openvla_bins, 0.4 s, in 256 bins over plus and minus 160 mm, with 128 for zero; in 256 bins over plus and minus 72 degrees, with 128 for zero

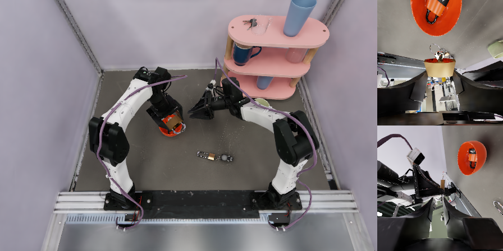R 13 -54 888, -94 10 31, 30 64 71, 27. L -60 -10 892, 29 53 80, 76 -63 14, 66. Camera 949, -4 -49 -87

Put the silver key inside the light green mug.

118 133 135 120 118 121 59 130 131 125 131 137 141 72
